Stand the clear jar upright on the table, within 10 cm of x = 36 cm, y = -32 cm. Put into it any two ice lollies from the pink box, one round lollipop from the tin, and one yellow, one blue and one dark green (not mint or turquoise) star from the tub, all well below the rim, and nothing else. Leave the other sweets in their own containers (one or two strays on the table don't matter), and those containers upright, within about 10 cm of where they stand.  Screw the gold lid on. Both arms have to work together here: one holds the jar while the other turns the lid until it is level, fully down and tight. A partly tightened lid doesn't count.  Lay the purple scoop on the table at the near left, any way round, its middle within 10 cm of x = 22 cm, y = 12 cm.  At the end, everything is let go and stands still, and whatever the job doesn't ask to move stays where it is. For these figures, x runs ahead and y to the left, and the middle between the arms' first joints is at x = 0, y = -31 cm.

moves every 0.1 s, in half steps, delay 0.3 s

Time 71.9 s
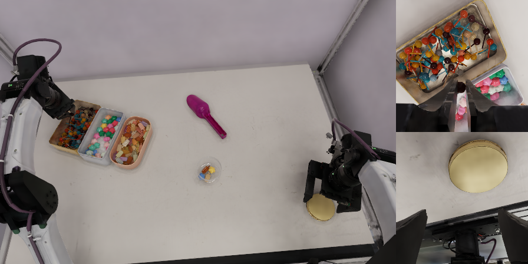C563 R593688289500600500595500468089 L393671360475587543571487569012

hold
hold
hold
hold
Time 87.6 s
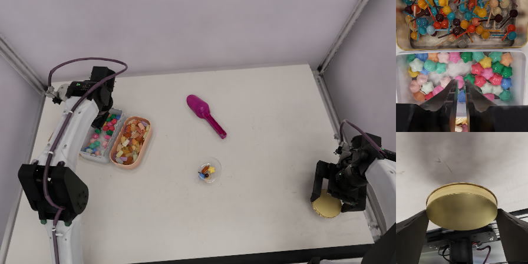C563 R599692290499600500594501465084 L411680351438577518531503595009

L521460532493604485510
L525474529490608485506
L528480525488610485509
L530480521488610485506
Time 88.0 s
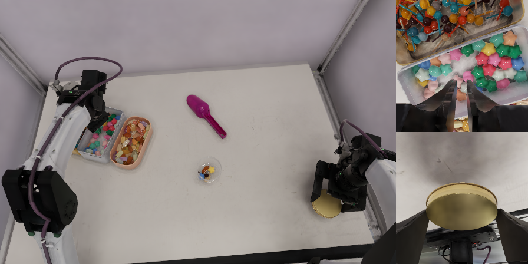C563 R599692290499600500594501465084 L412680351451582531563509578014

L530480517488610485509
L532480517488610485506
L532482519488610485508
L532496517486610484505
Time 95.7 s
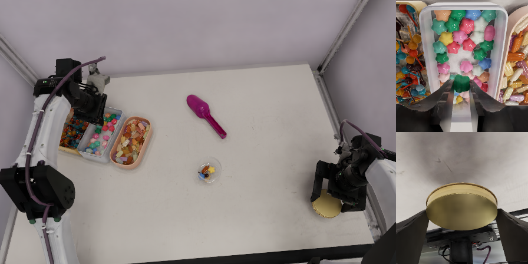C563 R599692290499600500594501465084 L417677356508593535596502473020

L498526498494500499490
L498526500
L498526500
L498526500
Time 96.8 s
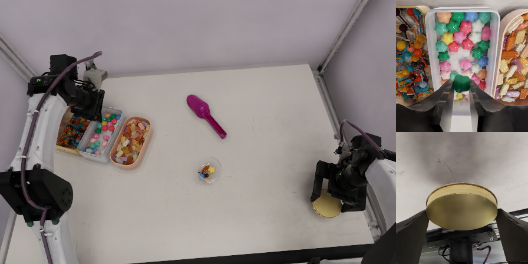C563 R599692290499600500594501465084 L417675356509593536596502473020

hold
hold
hold
hold
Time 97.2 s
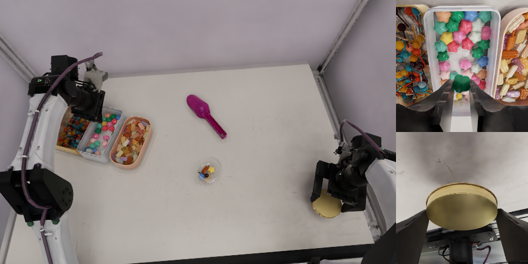C563 R599692290499600500594501465084 L417676356509593536596501473020

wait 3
L527496489500504500490
L557496478500506500490
L605490457500512500490
L644460451506516501490
L672434451514518501490
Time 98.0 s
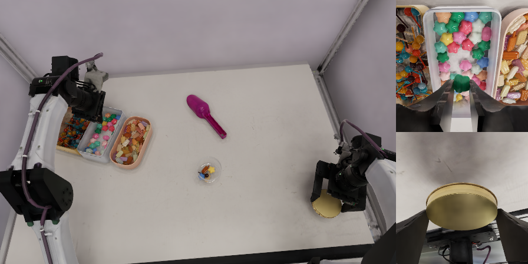C563 R599692290499600500594501465084 L418678355509594534596501473020

L676426454518516502490
L668440449514512501490
L661458444510508501490
L657466440506508501490
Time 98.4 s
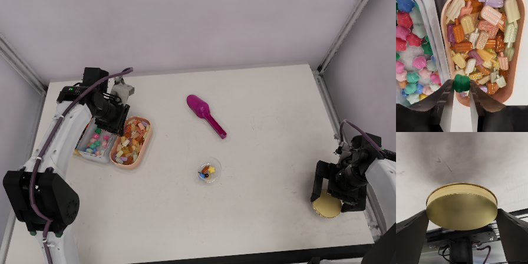C563 R599692290499600500594501465084 L443679345513595528592499460020

L655468438506506501490
L655462438506506501490
L659460436506508499490
L661458436504508498490
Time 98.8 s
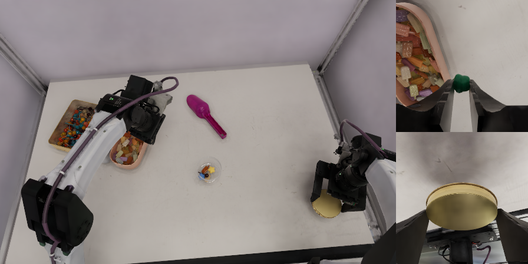C563 R599692290499600500594501465084 L466678336516595527587500451020

L661462440504508498490
L638506446500504502490
L612546445495502508490
L560580462493496509490
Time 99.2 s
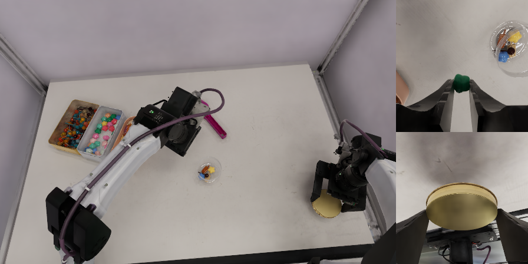C563 R599692290499600500594501465084 L497672325522593529581499441020

L526588487497492506490
L503574506504490502490
L501564512506490501490
L508526519510492497490
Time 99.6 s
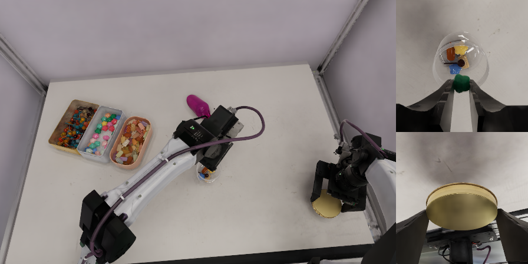C563 R599692290499600500594501465084 L512681316521595523577498437020

L512504521511494495490
L508494517508494497514
L503494512506494499509
L499494508504494500509
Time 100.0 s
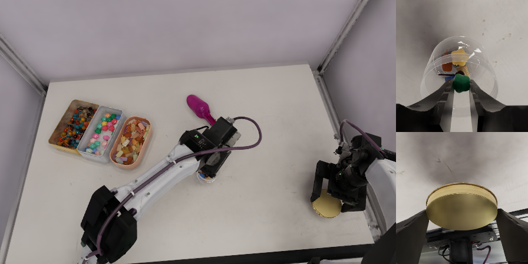C563 R599692290499600500594501465084 L511692316520595523578499438020

L497494506504494500500
L498496504504494500500
L498496504
L498496502
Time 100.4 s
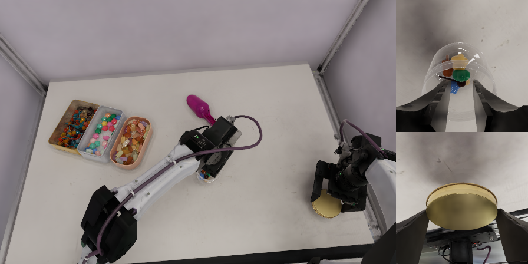C563 R599692290499600500594501465084 L512691317520595524579499438029

L500492500
L502492500
L502492498
L502492498
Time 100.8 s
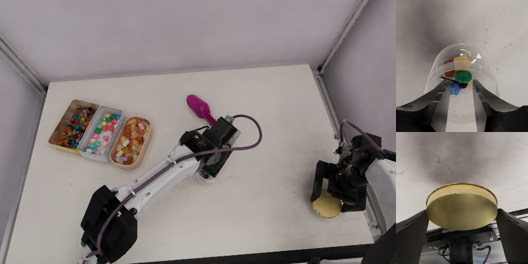C563 R599692290499600500594501465084 L511692318519595526580500440029

L502492498
L502492498
L502492498
L502492498
L502460498
L502428498
L503392492513494495500
L505366488527488491500
R479480510 L499400470546474487500
R458460520 L500440458562466484500
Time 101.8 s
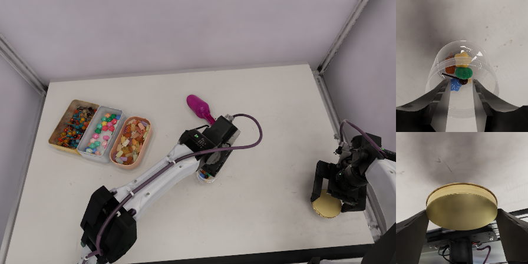C563 R599692290499600500594501465084 L512686318519594527581500441029

R426432539500496500490 L506490460573458479500
R400408556502492498490 L520508484583452474500
R379420564502474500490 L528508503590446467500
R367444559496458500490 L525496509596442464500
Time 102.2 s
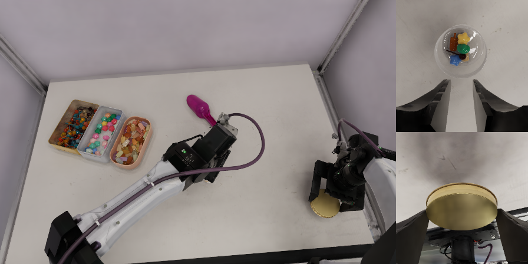C563 R596690291499600499594501466084 L508674309519587546585508449029

R364474550492440499490 L523484510599440460540
R366490550492430499490 L517476508601440456540
R372492555496422500490 L512488505597442456540
R375490559500418500490 L504516504593440457523
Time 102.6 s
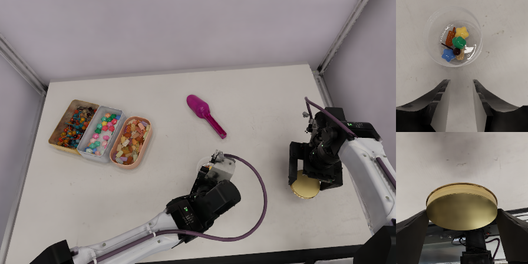C563 R574679304500600501599501490084 L509683300513559580594518472040

R375490563502412500490 L493550513567452471518
R375490561502410500490 L486566521548462479508
R379490558500410500490 L484562520532472483500
R382492556498410500490 L486558517519482488500
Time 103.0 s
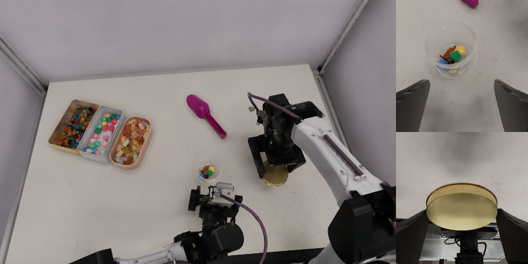C563 R552680314500600500596501529084 L513684299503522598600509495089

R403492542498422498490 L491530511511490491500
R422492532498432498490 L495512510507494493500
R457488512496452498490 L495514508
R475484505496468498490 L493522505499496506500
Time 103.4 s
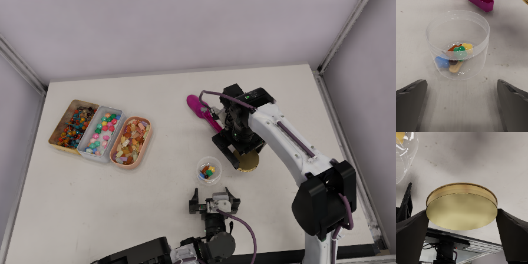C563 R534681324499600501578501563084 L511692301494510599600503506090

R490486499498480498490 L493528505499498508500
R494488495498488498490 L493530505497498510500
R495492493500492498490 L495526506497498510500
R492492495500494500490 L498518504497498508500
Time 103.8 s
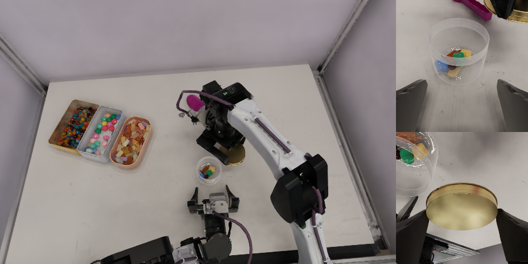C563 R525681328499600499562501579084 L511690301493507600600497507090

R492492497500494500490 L502506502
R492492497500494500490 L506502501
R492492499 L506500501
R494494499
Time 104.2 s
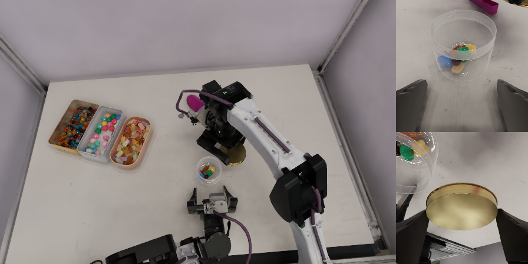C563 R526681327500600499560501580084 L510694302492508599600500508090

hold
hold
hold
hold
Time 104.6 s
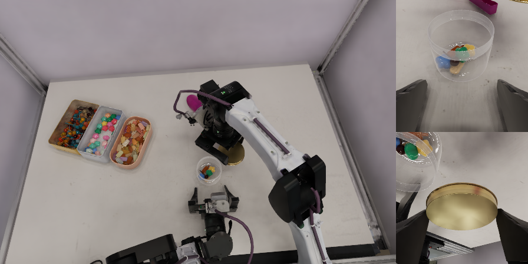C563 R524679327499600499558501581084 L510694302492508599600501508090

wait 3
R481502490 L505502515
R460502480 L507504527
R439504470 L506504541
R428504462 L499504550
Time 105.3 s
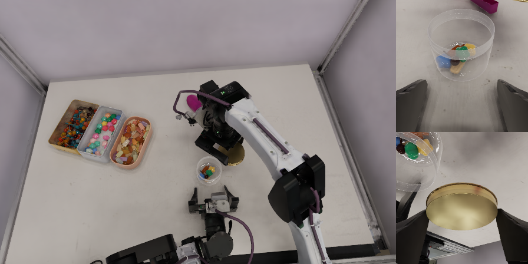C563 R524680327500600498558502581084 L510694302492508599600502508090

R430510459 L499502552
R438512461500508500490 L501502550
R457520471500510500490 L499502544500508502500
R468526483500510500490 L498502540500508502500
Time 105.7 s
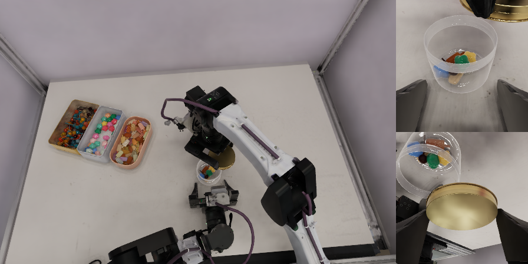C563 R515680323499600499555501584084 L510694307489508599599500511090

R483522494500510500490 L499502526500508502500
R492520499500508500490 L505500515500508502500
R494518499500508500490 L507498507500506500500
R496514500502506500490 L508498503500506500500
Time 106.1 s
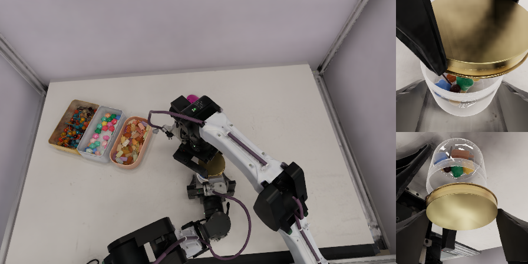C563 R509682318500600498555501583084 L508695315488508599599501512090

R496512500 L508498503
R496512498 L506498503
R496506500 L506498503
R498502500 L502498502
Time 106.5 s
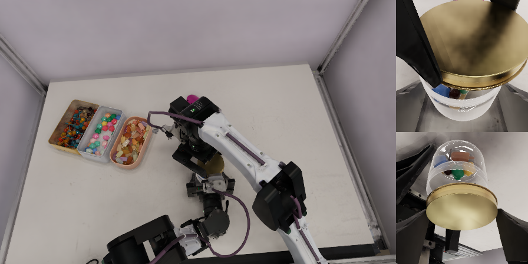C563 R508683318500600498556501583084 L508695315489508599599501511090

R498500500
hold
R502496500
R500494500
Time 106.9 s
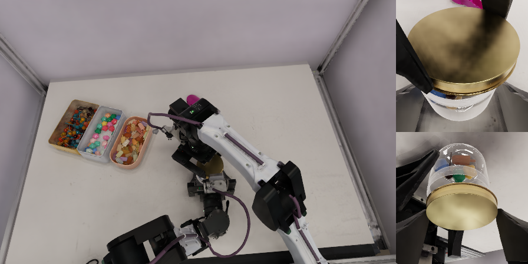C563 R508684318500600498558501582084 L509695315492508599600501508090

R502494500
R502494500
R502494500
R500494500
R500494500
R500496500 L500498500500500500460
R500496500 L500498500500500500460
R500496500 L500498500500500500460
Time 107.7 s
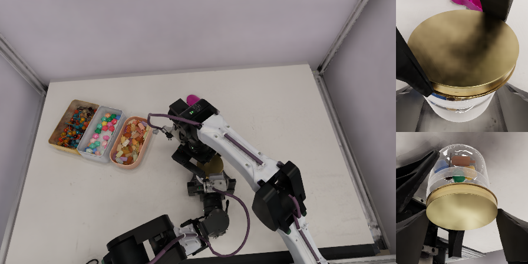C563 R508685318501600499558501581084 L509695315492508599600501508090

R500496500 L498498500500500500460
R500496500 L498498500500500500460
R500496500
R500496500
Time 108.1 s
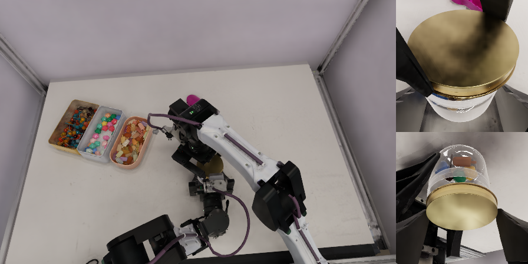C563 R508685318501600499558501581084 L509695315492508599600501508081

R500496500
R500496500
R500496500
R500496500
R500496500
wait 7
R496504498
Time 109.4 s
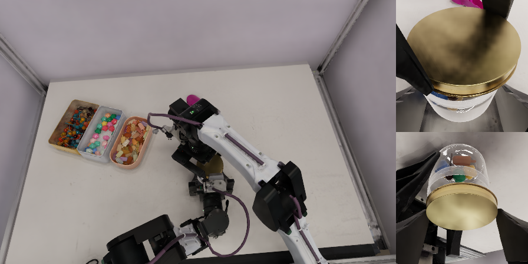C563 R508684318500600499558501581084 L509695315492508599600501508081

R494506497
R494514495
R494522495
R496530498
R496534502
R496532504
R496534502
R498532500498470500490
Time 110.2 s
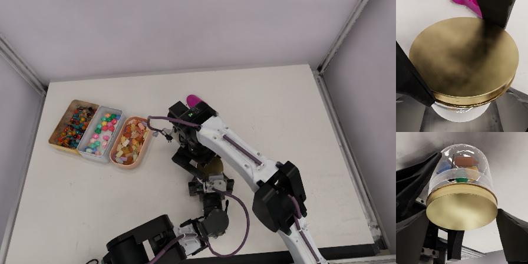C563 R508687317501600498558501582084 L509695315492508599600501508081

R500528498496438498490
R502522496496408496490
R502522496496392496490
R500524496496382496490
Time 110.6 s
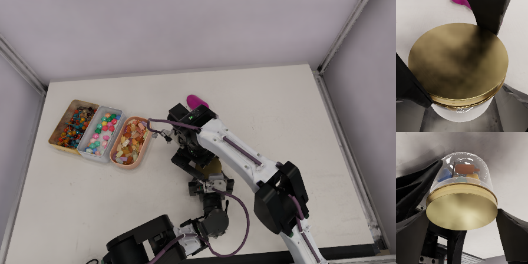C563 R507688317499600500554500584084 L509695315492508599600501508081

R502524496496380496490
R502524498496410496490
R502524498494442495490
R502532496493460493490
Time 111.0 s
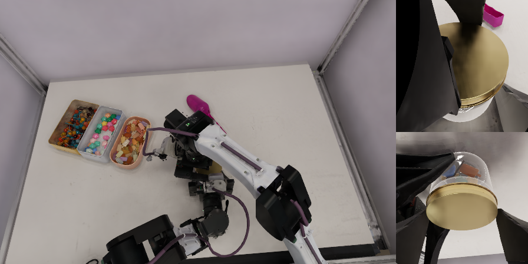C563 R506688316499600501511499599084 L509695315492508599600501508081

R503536494493474491490
R502532498493486493490
R504530498493492493490
R504530496495496493490
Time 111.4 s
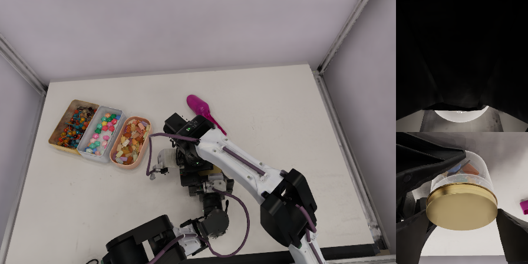C563 R505687315498600501483499599084 L509695315491508599600501509081

R504528496494498495490
R504524496494500495490
R505524494494502495490
R504522496494502495490
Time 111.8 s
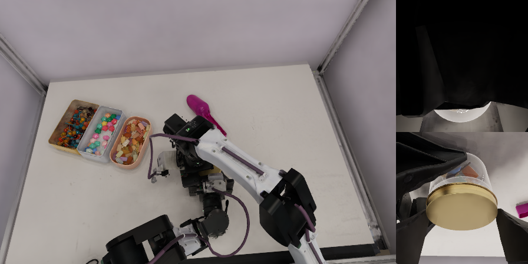C563 R505688316499600501478499598084 L509695315491508599600501509081

R504520496496502496490
R504518496496502496490
R504518496496502496490
R504518496496502496490
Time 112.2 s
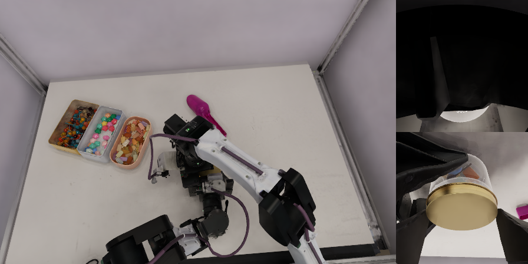C563 R505688315499600500477500597084 L509695315491508599600500509081

R504518496496502496490
R504518496496502496490
R504518496496502496490
R504518496496502496490
R504518496496502496490
R504518496496502496490
R502518496496502496490
R504518498496538496490
R504518498496574496490
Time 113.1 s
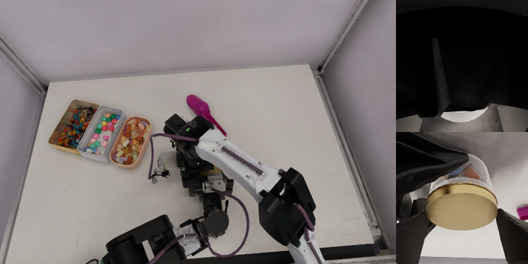C563 R505688315498600499477501597084 L509695315491508599600500509081

R504518500496606496490
R500518502500630496490
R496518500502646498490 L496498498
R490516497504658498490 L490498497501492508490
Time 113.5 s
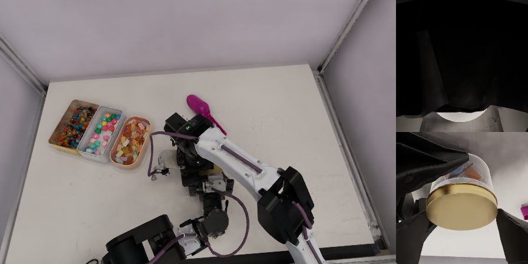C563 R506688316500600497488503599084 L510695316494509599600499506081

R490512499502642502490 L490498497502490500490
R488512499499632506490 L490498497500490498490
R488514499499622506490 L490500499501490494490
R486514501499616506490 L490500499501490494490
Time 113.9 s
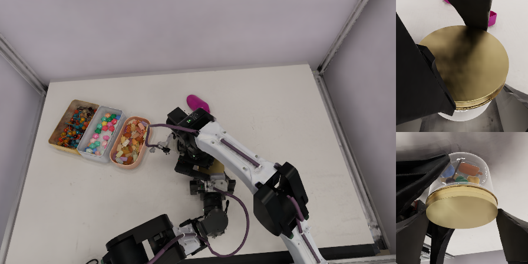C563 R509689317503600500540499592084 L511695316497508600600503503081

R488514501500610504490 L492502499501492494490
R490514503500608504490 L494500501500494496490
R492514503500604502490 L494500501
R496514504500602502490
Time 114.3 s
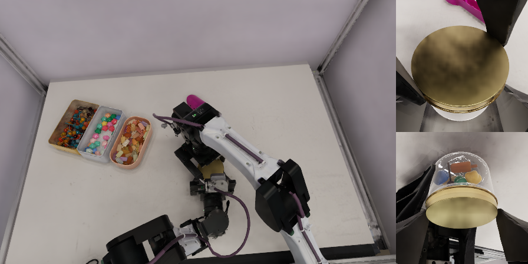C563 R509689317502600500579499561084 L510695315495508600600503505081

R496514504500580500490
R494512501500570500490
R494512499498560500490 L496500502
R494510499498556500490 L496500502
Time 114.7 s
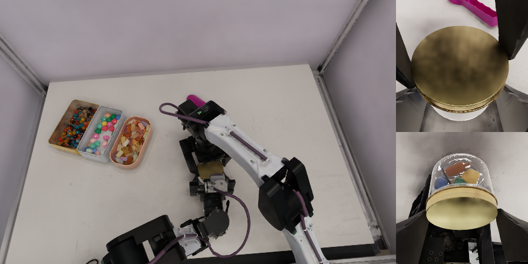C563 R510689318500600500594499534084 L510695315494508599600502506081

R494510499498554502490 L496500502
R494510499498552502490 L496500502
R494510499496550502490 L496498502
R494510499496550502490 L496498502
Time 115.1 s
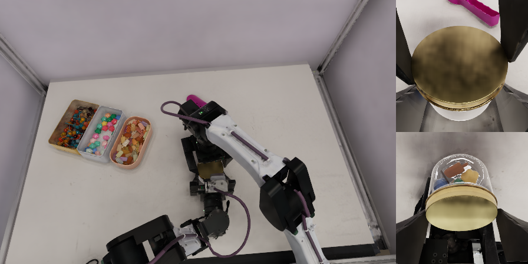C563 R510690318501600501596499527084 L510695315494508599600503506081

R494510499496550502490 L496498502
R494510499496548502490 L496500502
R494510499496548502490 L496498502
R494510497496548502490 L496498500
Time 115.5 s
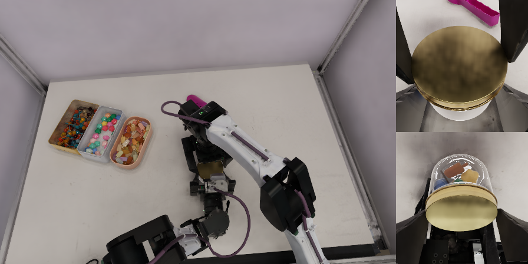C563 R510690318501600502596499527084 L510695315494508599600503506081

R494510499496548502490 L496498502
R494506499496548502514 L496500502
R496502500496548502507
R496504498496548502507 L496498502500496496514
R504502504500532500500 L510498499500506498510
R511490509502520498500 L520504480500512502510
R511484507502516498500 L528502463500514500500
